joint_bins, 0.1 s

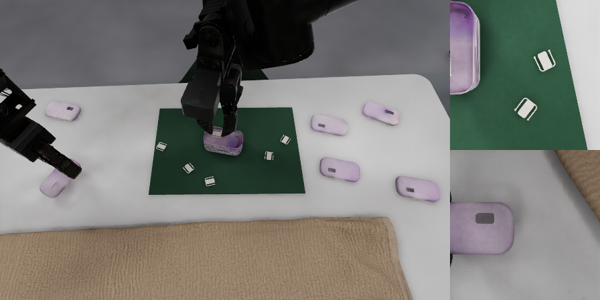R joints -79 -53 100 -68 -158 39 -57, 470 -357 35, 0 0 -100, -51 -86 0, 46. L joints -80 19 -103 -91 147 25 67, 398 -31 51, 13 -4 -99, -27 -96 0, 22. Camera 715 -23 559, -47 1 -88, 4 100 -1

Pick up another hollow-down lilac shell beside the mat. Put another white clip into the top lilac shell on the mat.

128 128 128 128 128 128 128 106 126 129 129 127 130 129 129 59
